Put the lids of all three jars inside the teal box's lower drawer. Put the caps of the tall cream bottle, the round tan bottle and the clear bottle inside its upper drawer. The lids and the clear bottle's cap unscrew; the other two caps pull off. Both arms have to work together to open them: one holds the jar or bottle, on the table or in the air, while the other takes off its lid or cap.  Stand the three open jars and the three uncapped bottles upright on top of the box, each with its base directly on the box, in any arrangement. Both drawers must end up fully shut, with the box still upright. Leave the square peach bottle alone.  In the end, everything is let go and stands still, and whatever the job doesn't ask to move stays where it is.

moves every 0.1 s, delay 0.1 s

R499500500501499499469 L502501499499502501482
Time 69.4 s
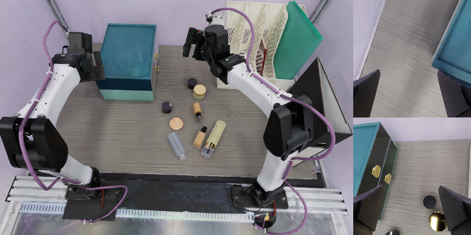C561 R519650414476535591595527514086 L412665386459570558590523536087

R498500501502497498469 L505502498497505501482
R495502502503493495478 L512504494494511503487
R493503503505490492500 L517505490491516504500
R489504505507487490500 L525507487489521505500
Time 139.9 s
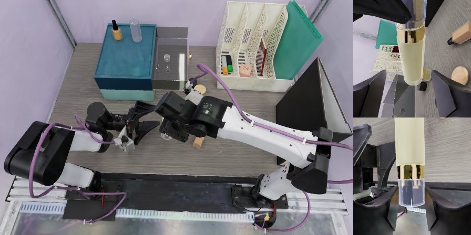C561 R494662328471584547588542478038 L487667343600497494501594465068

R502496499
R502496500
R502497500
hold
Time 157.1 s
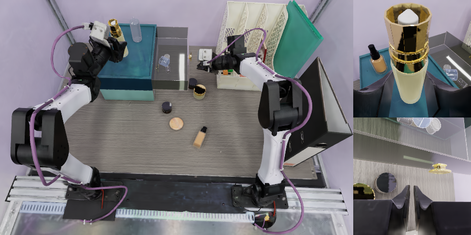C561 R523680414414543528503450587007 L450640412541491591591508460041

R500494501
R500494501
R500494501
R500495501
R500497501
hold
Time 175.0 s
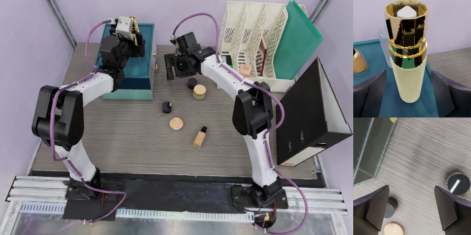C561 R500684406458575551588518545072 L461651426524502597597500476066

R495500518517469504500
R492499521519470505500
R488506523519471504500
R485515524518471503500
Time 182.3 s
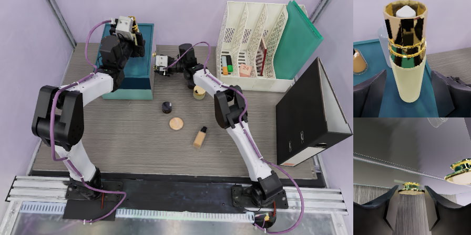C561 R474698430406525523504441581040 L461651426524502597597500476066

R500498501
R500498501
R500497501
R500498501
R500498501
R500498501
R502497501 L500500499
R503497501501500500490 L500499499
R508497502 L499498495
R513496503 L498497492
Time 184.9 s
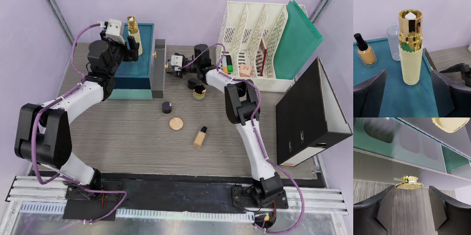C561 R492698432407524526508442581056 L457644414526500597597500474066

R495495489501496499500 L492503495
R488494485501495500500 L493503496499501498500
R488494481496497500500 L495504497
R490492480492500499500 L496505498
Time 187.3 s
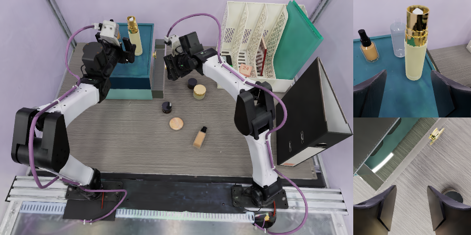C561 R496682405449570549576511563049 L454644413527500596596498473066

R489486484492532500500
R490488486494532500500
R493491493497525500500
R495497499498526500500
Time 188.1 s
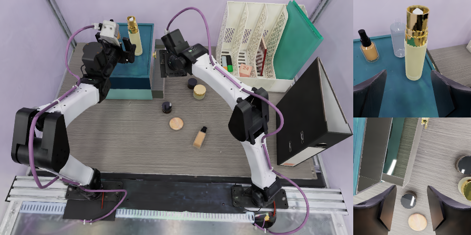C561 R493672398473575560596517522049 L454644413527500596596498473066

R492535506497514497500
R492534507498511497500
R491529507499508498500
R490522507501506498500
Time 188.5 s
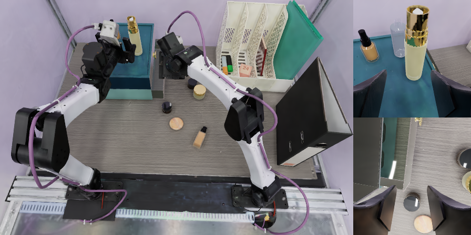C561 R493676398480577560598516512049 L454644413527500596596498473066

R490520506501505498500
R489519506501504498500
R489519505501503499500
R490519505501503499500
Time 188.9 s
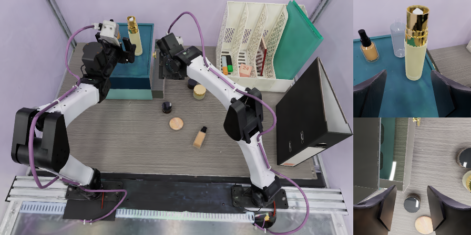C561 R493677399481577561598516509049 L454644413527500596596498473066

R490520505500503498500
R491519505500503498500
R493516504
R498508502
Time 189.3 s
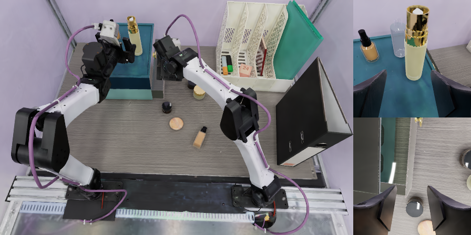C561 R490681400484577561599515508049 L454644413527500596596498473066

R501497503
R501494503
R501494502
R500494502
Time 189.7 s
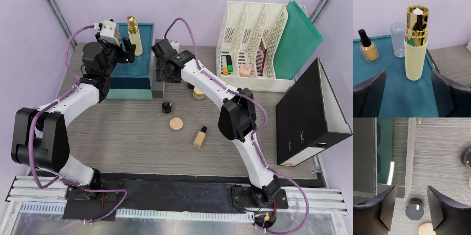C561 R490683400485578561599514506049 L454644413527500596596498473066

R500495501
R500495501
R500495500
R500496500
R500496500
R500496500
R499497501501499502500
R497498502
R497505506501497502500
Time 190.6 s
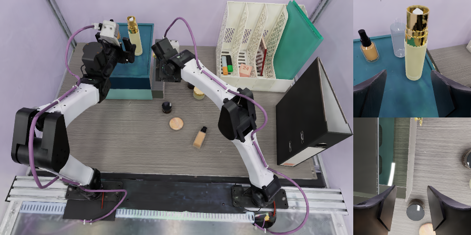C561 R490682400485577562599515506049 L454644413527500596596498473066

R498513507501496502500
R498521509500496502500
R500530508498495501500
R502530506497495500500
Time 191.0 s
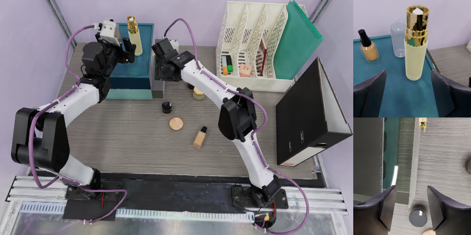C561 R488683403482575564598517508049 L454644413527500596596498473066

R502531504497495499500
R502532501496495498500
R502532498496496498500
R505529498496496498500
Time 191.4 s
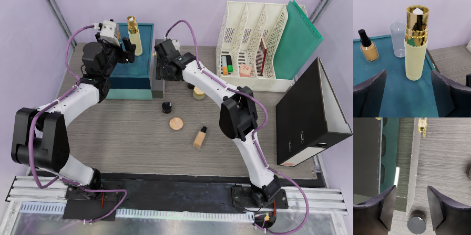C561 R488685405480573565598519509049 L454644413527500596596498473066

R510528497495496497500
R516523498496496497500
R521516499497496498500
R528512498498496499500
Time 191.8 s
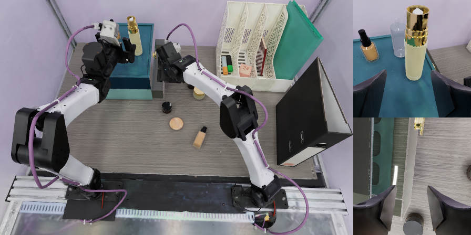C561 R491691405480575563598518509049 L454644413527500596596498473066

R532502498499496500500
R537495498500496500500
R538494499500496500500
R535496499500496500500
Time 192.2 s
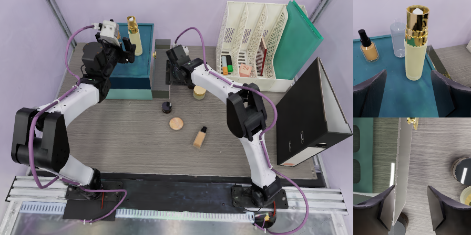C561 R498694405481576562598517509050 L454644413527500596596498473066

R530498498500496500500
R524498497500497500500
R520500496500497500500
R515500496499497500500
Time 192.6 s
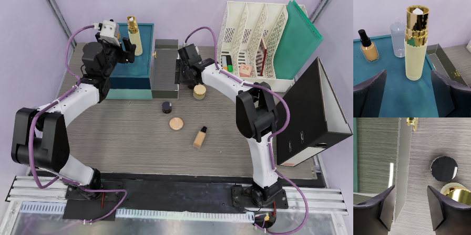C561 R509693405481576562598517509050 L454644413527500596596498473066

R512500496499497500500
R507501495499497500500
R504501493499497500500
R498499490498494499500
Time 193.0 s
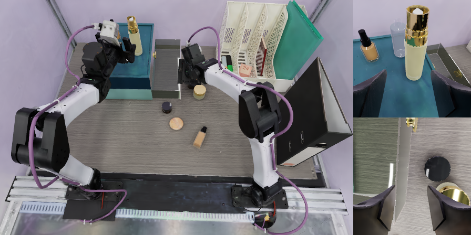C561 R511692405481576562598517508050 L454644413527500596596498473066

R493497487498490497500
R493484483499483496500
R495472481500476496500
R502463486504471496524
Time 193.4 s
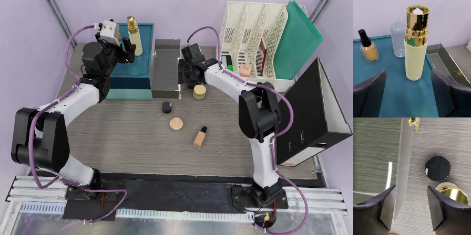C561 R511692404480577561598515514050 L454644413527500596596498473066

R509457493507468497524
R519467504510467498517
R530482513511467497500
R531503517511469496500
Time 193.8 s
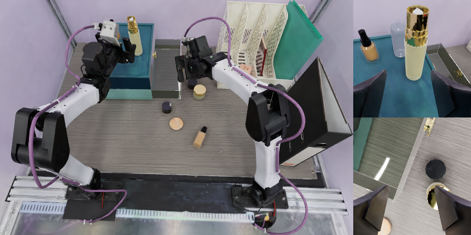C561 R513681404467573560592510538073 L454644413527500596596498473066

R524519513510470496500
R511523505508474497500
R500524501506478499500
R494523500505482500500
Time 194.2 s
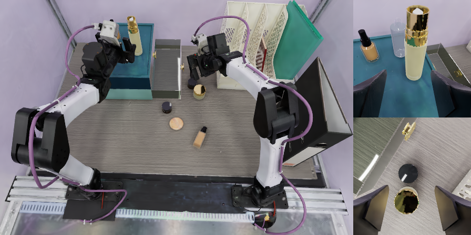C561 R524683410459570559583502556073 L454644413527500596596498473066

R493526499503486500500
R495529498500488500500
R497531498499490499500
R499533497497492499500
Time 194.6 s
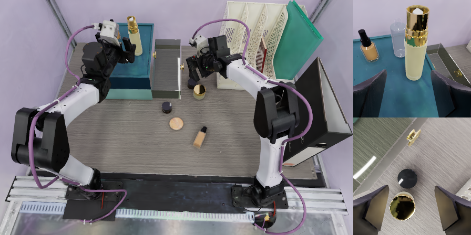C561 R523683412453566559577497564073 L454644413527500596596498473066

R499535495496493499500
R499536493495494499500
R498536492494494499500
R498534492494495500500
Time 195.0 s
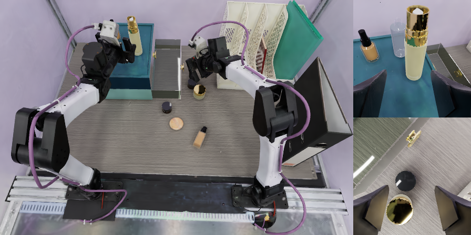C561 R523685412452565559575496566073 L454644413527500596596498473066

R499532492494495500500
R499528492494495500500
R499527491494495500500
R499527491494495500500
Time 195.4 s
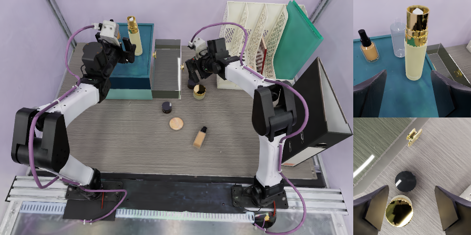C561 R522687413452566558575496566073 L454644413527500596596498473066

R499526491495495500500
R500524492495496500500
R501518494496497500500
R500506498
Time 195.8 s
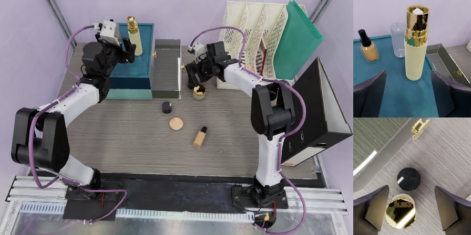C561 R522693411450568554573499569073 L454644413527500596596498473066

R499498500
R499495500
R499496500
R500496500
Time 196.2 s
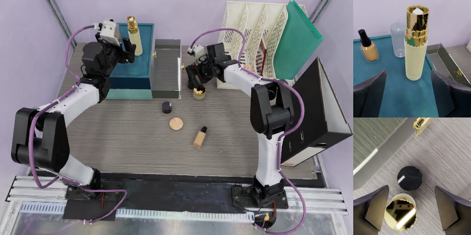C561 R522695410449569552572500570073 L454644413527500596596498473066

R500496500
R500496500
R500496500
R500496500
R500496500
R500496500
R499497501501501500488
R498498502501501500488
R494503504502501500491
R492508505
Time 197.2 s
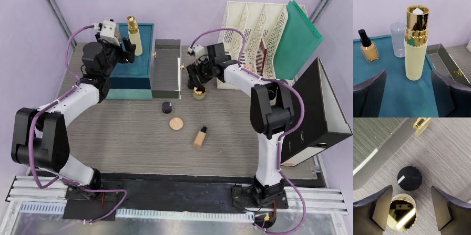C561 R522695411449568552572500570062 L454644413527500596596498473066

R492510505
R493515504
R493520503
R494524502497501498500
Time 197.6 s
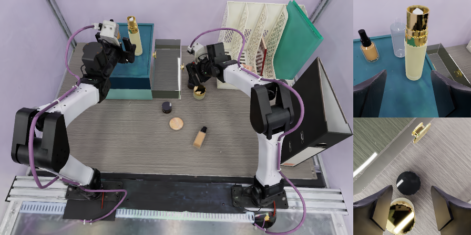C561 R521693412448566555572498570061 L454644413527500596596498473066

R495526502496501498500
R495526501496501498500
R494521502497501498500
R494515503
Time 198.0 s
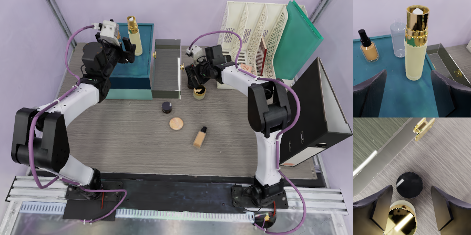C561 R521698412449567553571499570061 L454644413527500596596498473066

R494512503
R495509504
R496508505
R496508505
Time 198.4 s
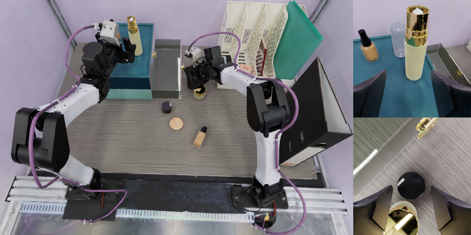C561 R520699412449568552571499570061 L454644413527500596596498473066

R496508505
R496507504
R497502504
R498497503
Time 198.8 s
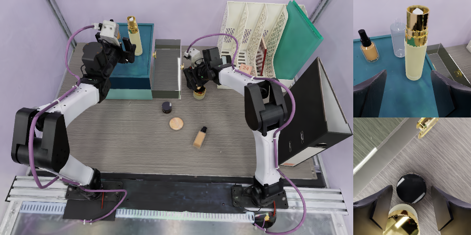C561 R519702412450569552571499570061 L454644413527500596596498473066

R499495503
R500497501
hold
hold
